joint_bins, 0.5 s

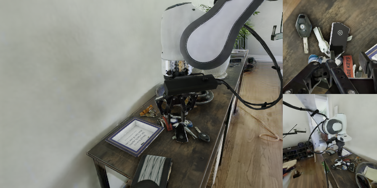R joints -7 21 8 -124 -8 147 53, 567 9 68, 0 -1 -100, 73 68 -1, 45. Camera 380 452 396, 53 -73 -43, -83 -56 -8

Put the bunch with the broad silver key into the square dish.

128 128 128 128 129 127 128 130
